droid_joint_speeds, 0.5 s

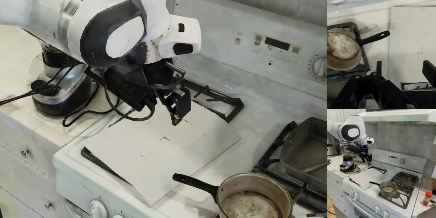R joints 7 -29 8 -147 4 131 5, 431 117 278, 22 5 -97, -15 99 1, 62. Camera 66 -388 804, 45 62 -64, 81 -58 0

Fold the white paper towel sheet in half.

[0.00, 0.36, -0.03, 0.14, 0.07, 0.14, -0.07, 0.50]
